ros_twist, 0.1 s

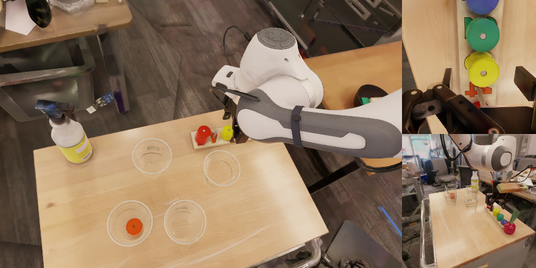R 660 -133 49, -2 0 -100, -85 53 1, 75. Camera 545 269 704, 21 -43 -87, -70 -69 17

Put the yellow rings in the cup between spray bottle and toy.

twist: {linear: {x: -0.002, y: -0.001, z: -0.020}, angular: {x: -0.03, y: 0.01, z: 0.00}}
gripper: {position: 0.074}
